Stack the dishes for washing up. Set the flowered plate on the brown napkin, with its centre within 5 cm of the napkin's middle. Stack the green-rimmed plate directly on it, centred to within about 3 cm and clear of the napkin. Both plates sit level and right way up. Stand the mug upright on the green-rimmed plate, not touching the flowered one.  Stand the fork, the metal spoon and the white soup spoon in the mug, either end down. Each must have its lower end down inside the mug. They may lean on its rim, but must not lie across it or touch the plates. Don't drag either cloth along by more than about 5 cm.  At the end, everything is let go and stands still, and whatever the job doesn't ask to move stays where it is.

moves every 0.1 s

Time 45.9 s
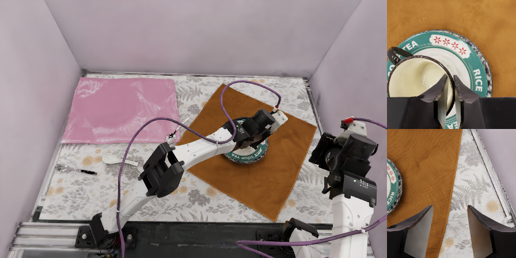C558 R611670331530559575593501462049 L569697360556566550558512419009

L489504500497498502492
L489504500497498502492
L489504500497498502492
L491504499498499502492
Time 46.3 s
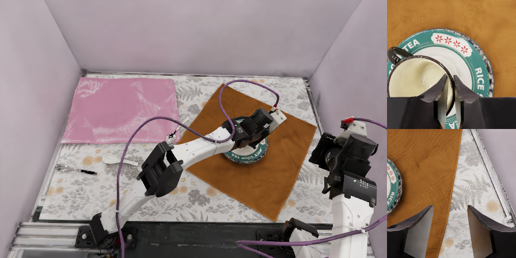C558 R611670331530559575593501462049 L568697361556567549558511419009

L494504498498499502492
L496504497
L499503497
L499503497
L499503497
L499503497
L499503497
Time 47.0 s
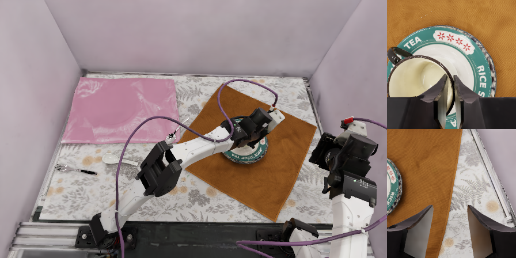C558 R611670331530559575593501462049 L567697361555567549559511420009

L499503498
L499503498
L500502498
L500502498
